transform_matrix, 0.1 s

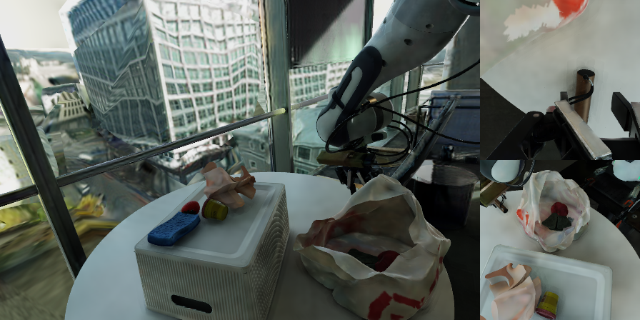R 578 -233 85, -15 -16 -98, 98 7 -16, 46. Camera 175 449 498, 80 -50 -34, -56 -82 -11
matrix: -0.090 0.985 -0.150 0.578 0.986 0.067 -0.155 -0.233 -0.143 -0.162 -0.976 0.085; gripper: 0.046

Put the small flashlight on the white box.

matrix: -0.083 0.983 -0.163 0.583 0.981 0.052 -0.186 -0.238 -0.175 -0.175 -0.969 0.086
